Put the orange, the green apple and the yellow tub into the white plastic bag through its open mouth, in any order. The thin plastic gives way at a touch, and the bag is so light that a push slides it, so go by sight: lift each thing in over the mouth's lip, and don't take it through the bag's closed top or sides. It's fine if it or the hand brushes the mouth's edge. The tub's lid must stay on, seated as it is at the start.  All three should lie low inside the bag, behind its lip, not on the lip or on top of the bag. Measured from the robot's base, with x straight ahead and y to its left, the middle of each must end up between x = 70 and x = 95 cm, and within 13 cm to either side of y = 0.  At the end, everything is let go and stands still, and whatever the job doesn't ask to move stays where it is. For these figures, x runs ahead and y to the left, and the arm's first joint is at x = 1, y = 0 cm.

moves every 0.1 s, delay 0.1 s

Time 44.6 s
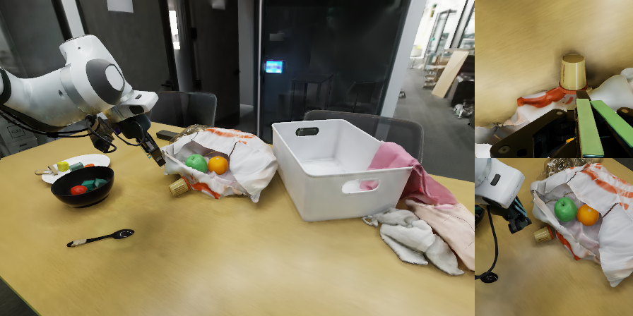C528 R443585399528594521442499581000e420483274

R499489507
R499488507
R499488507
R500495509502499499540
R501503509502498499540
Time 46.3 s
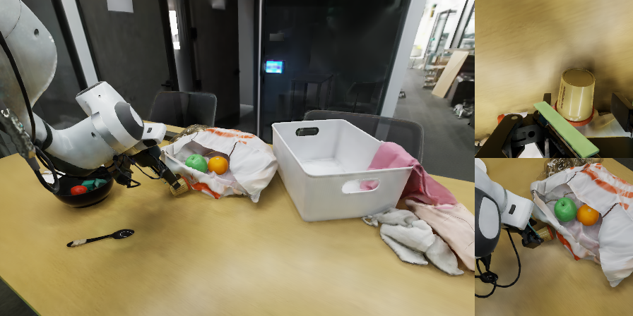C528 R447605405533590528436499577065e423488286

R506509512
R506508512
R506508512
R506508512
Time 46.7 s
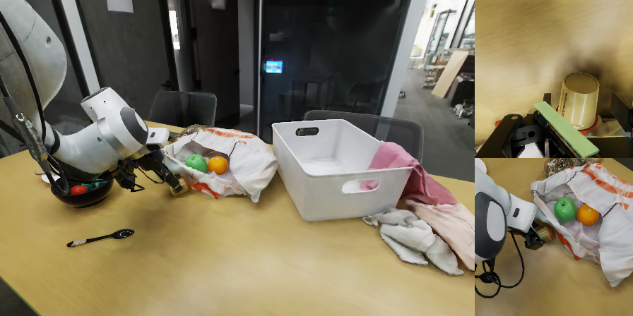C528 R448609406533590528436499577065e424489289

R505507512
R504504511
R504501510
R503500509501500499460
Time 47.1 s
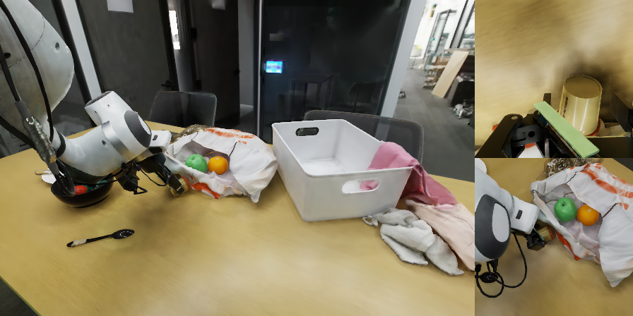C528 R449611407533590528436499577065e425490290

R503499509501500499460
R503499508501500499460
R502499507501501499460
R501500505500500499460
